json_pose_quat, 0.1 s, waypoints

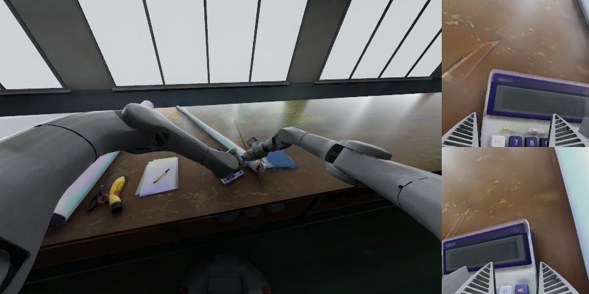R 685 -69 47, 28 62 -73, 50 -75 -44, 48. L 621 28 46, 60 15 -79, 54 -80 26, 81. Base. Camera 52 27 639, 81 0 -59, 0 -100 0
{"right": {"position": [0.685, -0.069, 0.047], "rotation": [0.291, -0.908, -0.203, -0.221], "gripper": 0.048}, "left": {"position": [0.621, 0.028, 0.046], "rotation": [0.033, 0.891, 0.315, 0.325], "gripper": 0.081}, "base": [0.000, 0.000, 0.000]}

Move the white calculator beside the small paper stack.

{"right": {"position": [0.685, -0.068, 0.045], "rotation": [0.289, -0.909, -0.205, -0.220]}, "left": {"position": [0.621, 0.028, 0.045], "rotation": [0.032, 0.893, 0.314, 0.319], "gripper": 0.082}, "base": [-0.001, 0.001, 0.001]}
